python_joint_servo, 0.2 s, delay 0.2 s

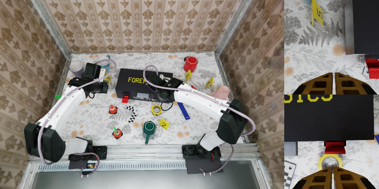R joints 45 88 72 -56 19 53, 267 -94 149, 43 -2 -90, -15 -99 -5, 0. L joints -19 74 62 -45 -3 -8, 317 222 176, 53 -10 -85, -13 -99 3, 0. Camera -159 8 901, 51 0 -86, -1 -100 -1
right.servo_j([0.788, 1.541, 1.253, -0.970, 0.333, 0.933])
right.gripper.move(0.000)
left.servo_j([-0.339, 1.288, 1.081, -0.790, -0.056, -0.139])
left.gripper.move(0.000)

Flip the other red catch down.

right.servo_j([0.773, 1.578, 1.296, -1.004, 0.333, 0.904])
left.servo_j([-0.270, 1.285, 1.138, -0.808, -0.024, -0.030])
